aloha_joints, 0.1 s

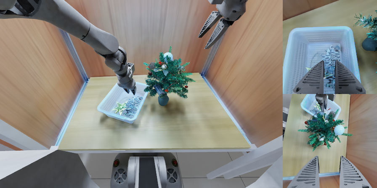R joints 88 -43 -155 -96 49 -11 62, 434 -266 480, 30 14 -94, 94 14 32, 67. L joints -45 19 148 -94 -148 19 21, 448 98 132, 33 -11 -94, -36 -93 -2, 35. Base. Head 0 45. Camera -114 27 679, 71 0 -71, 0 -100 -1
[-0.786, 0.332, 2.589, -1.638, -2.579, 0.331, 0.361, 0.29, 1.534, -0.758, -2.707, -1.669, 0.852, -0.187, 1.080, 0.56, 0.000, 0.000, 0.000, -0.001, 0.782]

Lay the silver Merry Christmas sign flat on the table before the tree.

[-0.761, 0.324, 2.585, -1.607, -2.594, 0.329, 0.364, 0.30, 1.534, -0.758, -2.707, -1.669, 0.852, -0.187, 1.080, 0.57, 0.000, 0.000, 0.000, -0.001, 0.780]
